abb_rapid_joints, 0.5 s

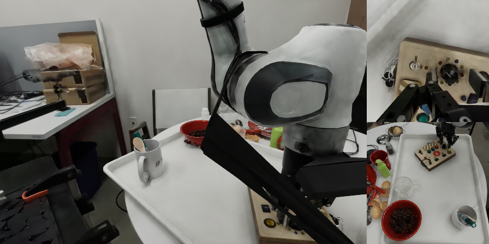R joints -25 46 -3 -115 5 161 -83, 508 -268 55, 0 0 -100, -79 61 0, 44. Camera 161 -367 399, 58 71 -38, 75 -65 -7
MoveAbsJ [-24.7,46.2,-3.0,-114.8,5.0,161.2,-83.3], vmax, fine, tool0;
g_MoveTo 44.0;

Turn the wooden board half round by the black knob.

MoveAbsJ [-22.1,39.8,-4.0,-116.5,4.8,156.7,-81.2], vmax, fine, tool0;
g_MoveTo 83.2;
